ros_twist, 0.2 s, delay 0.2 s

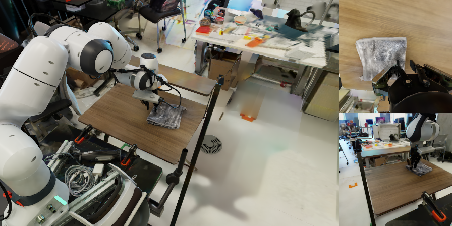R 658 -8 40, 0 1 -100, -22 98 1, 42. Camera -90 -563 946, 60 35 -71, 50 -87 -1

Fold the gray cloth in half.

twist: {linear: {x: 0.003, y: -0.003, z: 0.000}, angular: {x: -0.01, y: -0.01, z: 0.00}}
gripper: {position: 0.002}
